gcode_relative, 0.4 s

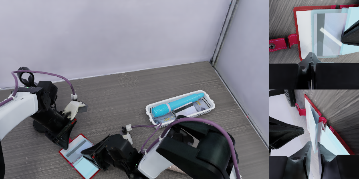R 348 90 24, 69 58 -44, -33 -29 -90, 10. L 389 157 33, -3 -39 -92, -78 -57 27, 0. Camera -41 5 741, 67 -14 -73, -20 -98 1

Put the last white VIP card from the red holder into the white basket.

T1 G91 G1 X-0.4 Y0.1 Z0.1 A0.0 B0.0 C0.0 S11.7
T2 G91 G1 X0.6 Y0.1 Z0.0 A-0.2 B0.0 C0.0 S0.0
